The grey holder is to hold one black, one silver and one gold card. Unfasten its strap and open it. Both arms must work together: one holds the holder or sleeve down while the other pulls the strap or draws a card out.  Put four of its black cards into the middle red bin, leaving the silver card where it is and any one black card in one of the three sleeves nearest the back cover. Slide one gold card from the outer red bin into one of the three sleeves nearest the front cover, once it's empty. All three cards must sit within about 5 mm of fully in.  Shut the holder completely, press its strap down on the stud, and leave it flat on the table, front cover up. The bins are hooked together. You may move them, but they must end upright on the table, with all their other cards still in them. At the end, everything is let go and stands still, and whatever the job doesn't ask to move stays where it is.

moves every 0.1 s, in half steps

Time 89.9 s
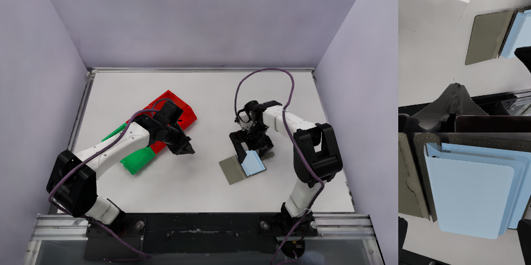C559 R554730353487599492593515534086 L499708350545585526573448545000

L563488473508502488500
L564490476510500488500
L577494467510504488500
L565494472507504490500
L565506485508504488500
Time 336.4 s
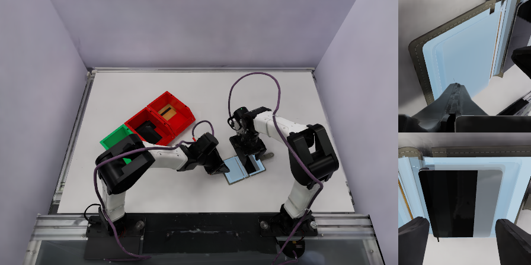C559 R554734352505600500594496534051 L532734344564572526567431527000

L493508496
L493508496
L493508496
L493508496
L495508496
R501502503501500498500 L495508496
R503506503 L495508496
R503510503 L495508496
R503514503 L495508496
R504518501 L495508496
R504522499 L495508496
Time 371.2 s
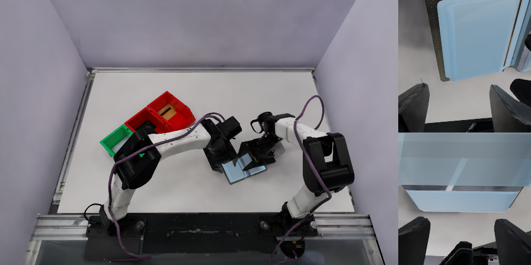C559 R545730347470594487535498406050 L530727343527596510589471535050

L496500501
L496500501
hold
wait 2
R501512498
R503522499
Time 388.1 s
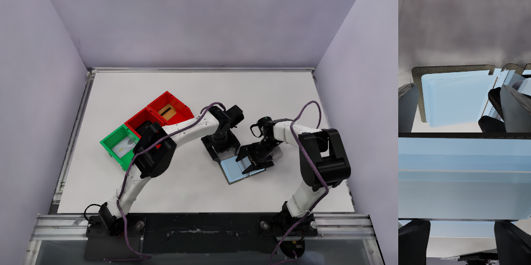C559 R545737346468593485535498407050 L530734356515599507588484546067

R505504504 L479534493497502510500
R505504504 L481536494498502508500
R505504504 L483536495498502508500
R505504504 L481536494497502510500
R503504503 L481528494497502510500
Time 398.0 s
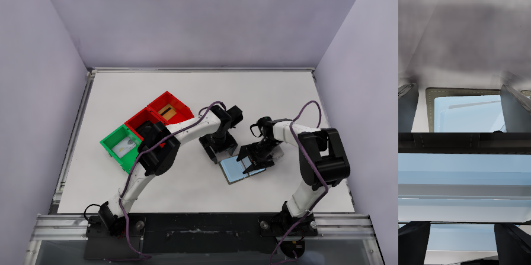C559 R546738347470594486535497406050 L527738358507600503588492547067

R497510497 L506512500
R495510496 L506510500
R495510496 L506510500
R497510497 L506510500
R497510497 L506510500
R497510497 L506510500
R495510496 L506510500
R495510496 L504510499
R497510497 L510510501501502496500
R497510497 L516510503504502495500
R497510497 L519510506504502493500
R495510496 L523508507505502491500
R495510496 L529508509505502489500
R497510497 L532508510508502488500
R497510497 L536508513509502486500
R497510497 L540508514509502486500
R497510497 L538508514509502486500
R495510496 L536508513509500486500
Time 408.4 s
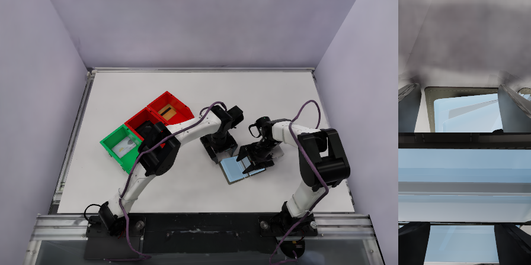C559 R546738347473595487535497406050 L528738357507600504589492545063

R476504488497500510500 L544436505510500476500
R477504487497500510500 L544440505510500476500
R477504487497500510500 L542452507507500477500
R477504487495500509500 L515476505503498490500
R477504487497500510500 L505504506
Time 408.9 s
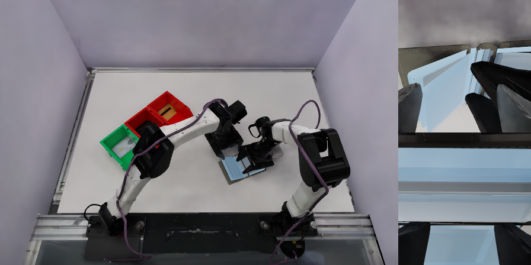C559 R546738347473596487535497406050 L534727358519598510587478544061

R477504487495500509500 L495518503
R477504487495500509500 L495518503
R477504487497500510500 L495518503
R477504487497500510500 L496518501
R477504487495500509500 L496516501
R477504487495500509500 L496516501
R477504487497500510500 L494514498
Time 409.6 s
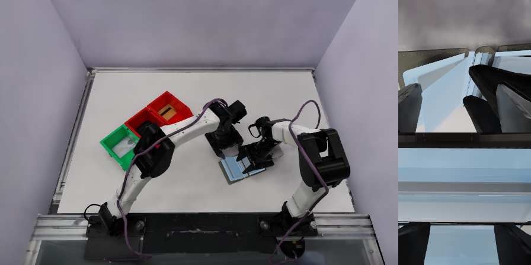C559 R546738347473596487535497406050 L534728359520598509587478545061

R477504487497500510500 L494510498
R477504487497500510500 L493506496
R477504487497500510500 L493504496
R477504487497500510500 L493504496
R477504487497500510500 L493504496
R477504487497500510500 L493504496
R477504487497500510500 L493504496
R477504487497500510500 L493504496
R477504487497500510500 L493504496
R477504487497500510500 L493504496
R477504487497500510500 L493504496
R477504487497500510500 L493502496
R482490490497500510500 L469488492503506499495
R488476492497500510500 L444472491507512492495
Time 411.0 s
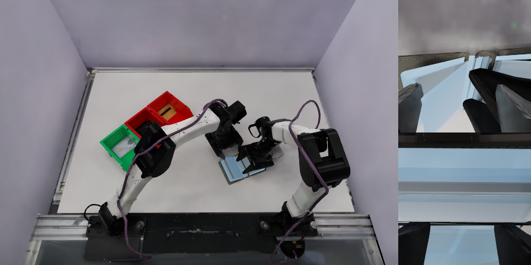C559 R546738347473596487535497406050 L533730358519598508587479544058

R494460494497494510500 L429464484510522482490
R497446497498490508500 L428440494516526467494
R498438499501476504520 L445428510520530456500
R490434497501462503520 L452438521522530450500
R487438490499452502515 L456452520519532452500
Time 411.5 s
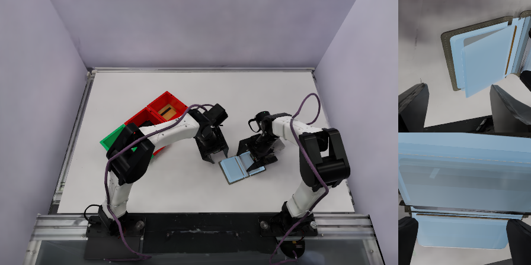C559 R548734350480597489544499410069 L522725351536593507589463528051

R484446483497446501500 L459466510517534453500
R479456473494442500500 L465468506513536452500
R480462469494440500500 L469466507512536449500
R478464470494442500516 L470464508510536449500
R477464472496442501516 L471466506508536448500
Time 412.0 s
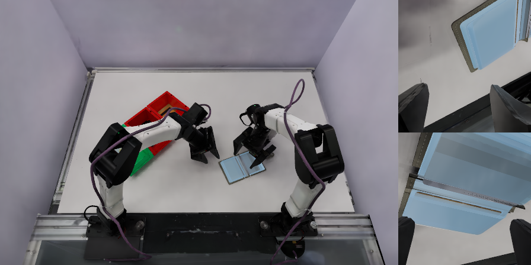C559 R547731351492599488572497430080 L516724351559581499581442511051

R474468475496442499512 L474466502506538447500
R474470475496442499500 L473468498503538449500
R474474475496442499500 L474470496503538449500
R474476475496442499500 L471480493499538449500
R474476475496442499500 L468492490496540453500
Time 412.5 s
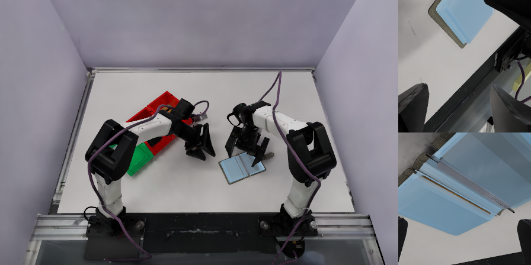C559 R545730350504599491591492459085 L513720351577562485562422494051

R472478477497444497500 L466500487493540454500
R472478477497444497500 L466496487493540454500
R471480478497444497500 L469480492494538452500
R473480479495444496500 L475470499496528459500
R475480480495444496500 L480468498496516472500
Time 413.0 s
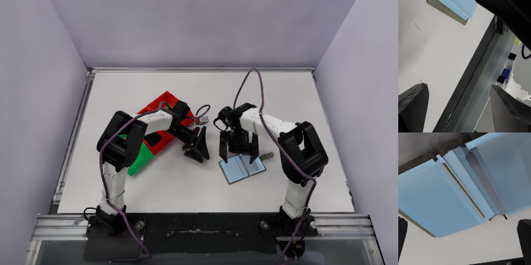C559 R542730350515599498599485493085 L509724349583544465542410486051

R475480480497444495500 L481470494495506482500
R475480480497442495500 L484472499495502488500
R474482482497442495500 L486474504497498491500
R473482485497442495500 L486476506496498492500
R477484487496460501500 L489480507498496493500
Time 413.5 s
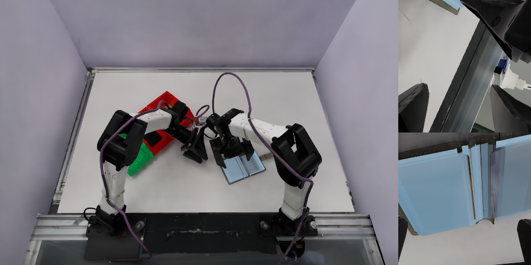C559 R540730349523597507593476526085 L508722349584539462537408486051

R480484490494476505500 L492484506
R484484491493490508500 L497486503
R484484491493496510500 L500490500
R482486490493498510500 L501492498
R480486490492498512500 L500492500
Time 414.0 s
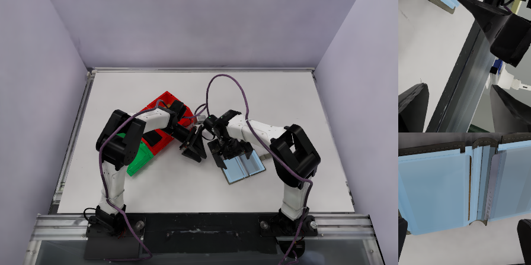C559 R540729349525596509591473533085 L507721349585538463536407488051

R481486488493500510500 L501494498
R486490483491500510500
R493494483492500506500 L499504497
R496496486494500505500 L499506497
R499496491 L499508497
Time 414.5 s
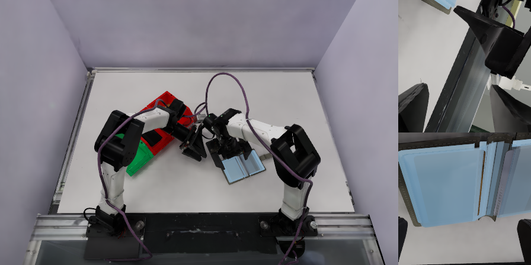C559 R538728348520598506592479534085 L507719349585537463535407486051

R499496496 L499506497
R501496498 L499506497
R502496501 L499506497
R502496501 L499506497
R502496501 L500506500
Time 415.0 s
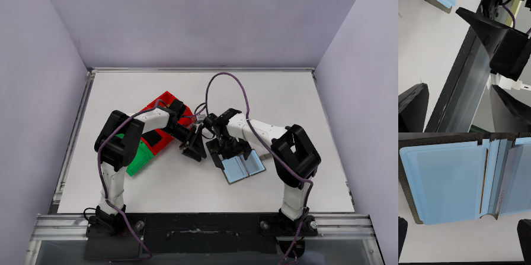C559 R537728348520598505592480534085 L507720349585537463535407486051

L500504500
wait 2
R503504499
R503504499
R503504499
R503504499
R503502499
R504502501
R502502501
hold
R502514501501500496500
R500524500502500494500
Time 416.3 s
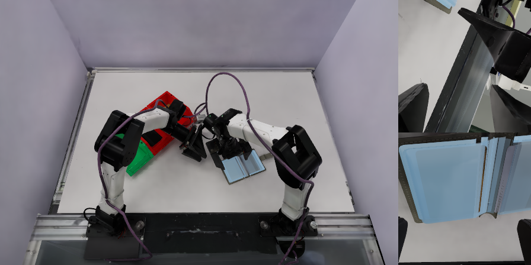C559 R538728348520598506592479534085 L507720349585537463535407487051

R500528500
R494530505
R494532506503502497500
R493534508
R494532506
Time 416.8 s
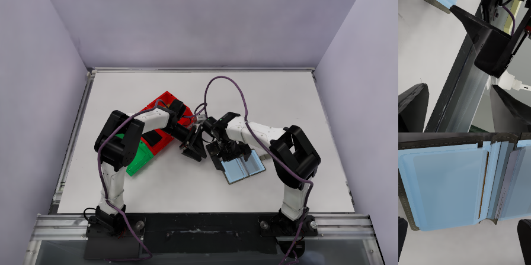C559 R538730347522597508591477535085 L507720349585537463535407487051

R494534505
R494532505
R494530505
R494526505
R494522505
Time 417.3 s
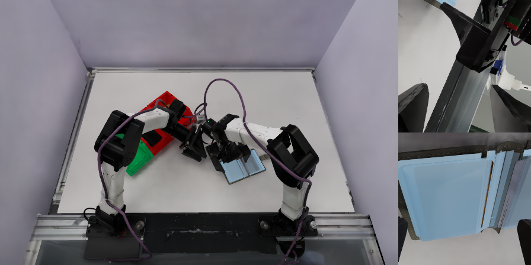C559 R538733347522597508590476535085 L507720349585537463535407487051

R494518505
R495518503
R495516503
R495514503
R497508503
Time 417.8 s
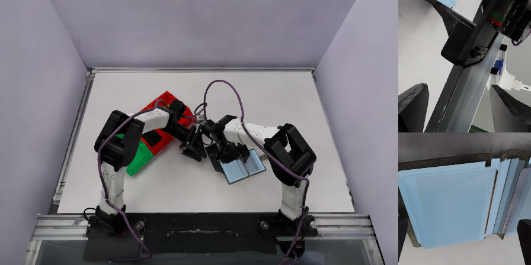C559 R538735347523597507591476534085 L507720349585538463535407487051

R497502503
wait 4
R505496504
R513496506
R519494508501500498500
R522494509501500496500
R520492508502500494500
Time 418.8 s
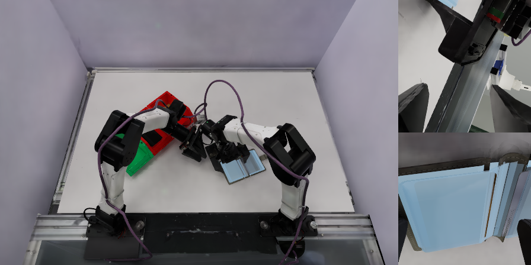C559 R538735348524597508591475533086 L507720349585538463535407487051

R519490506502500492500
R517482505503498490500
R518474503504498487500
R520462504503498482500
R521452507507500479500
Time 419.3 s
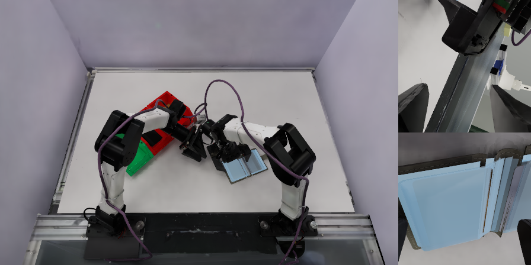C559 R540733349528595510590470533086 L507720349585538463535407487051

R517448507506500481493
R518450503506500481493
R517458499502500486484
R517464499501500490484
R515472498498500499484
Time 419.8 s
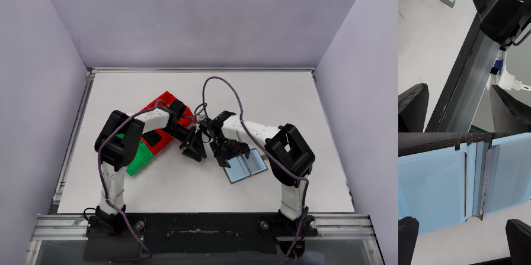C559 R542728350536593513587462532065 L507720349585538463535407487051

R512474502496500507484
R510476503493500515484
R506478502491500522484
R501480498491498529484
R493486496490498532484
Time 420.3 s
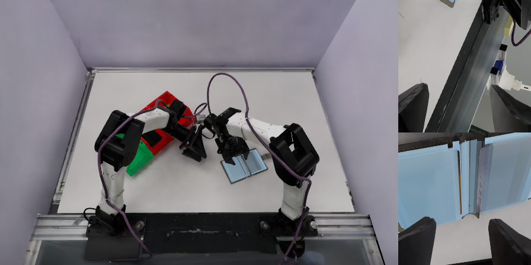C559 R543727350530595509590469531038 L507720349585538463535407487051

R492490493492496527484
R492492493494494519484
R493492496496494513484
R497490495497496510485
R499488496498496508488
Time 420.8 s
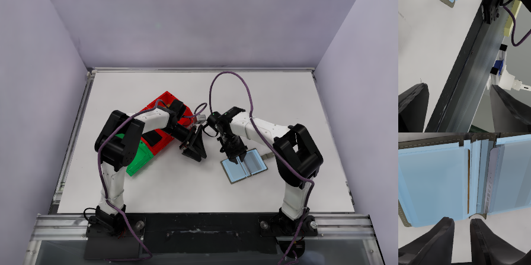C559 R542727350524597507591476533012 L507720349585538463535407487051

R499488497500496508491
R501490498500498506494
R501492498
hold
hold
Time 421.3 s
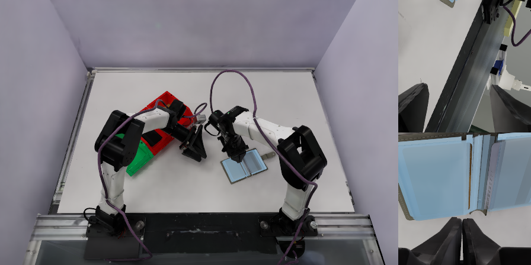C559 R542726350520598507592479534000 L507720349585538463535407487051

hold
hold
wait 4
R511500504499516502540 L511500499499486502535
R522498505501532504540 L521498498499470504535
R532494506500548506533 L532494499502456507526
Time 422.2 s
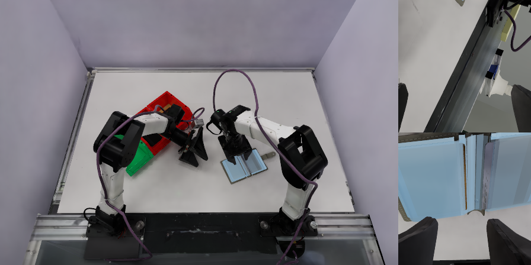C559 R544726350520598505594480528039 L506724346585540467541409496085

R532492506502556507500 L548470515511450504500
R528486504503558509500 L563452534521446498500
R527484500503560509500 L565454541520444496500
R530488499503560509500 L560464542518440497500
R532490499503562509500 L558468541515438498500
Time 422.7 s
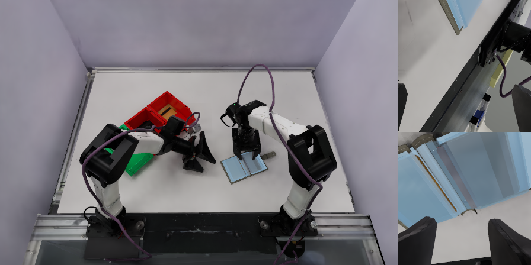C559 R551725352516599501599484494040 L513725343588547492548412506085

R531494501501560509500 L558472543516438497500
R532496504501560509500 L559472546516436495500
R531500508503560509500 L560478550517436493500
R533502508503560509500 L560482550516434490500
R534504513506560508500 L545472550516448488500
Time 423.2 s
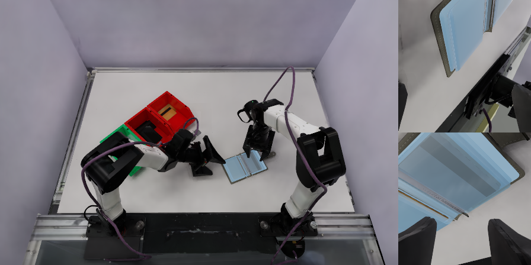C559 R559726352512599496591487460040 L522728344584551519548414517085

R535506517506560508500 L528472546514462490500
R536508518506560508500 L514474544512476489500
R538510520505560510500 L510474536511484491500
R538510520507560511500 L508476528511488491500
R537510522507560511500 L507478523509490492500
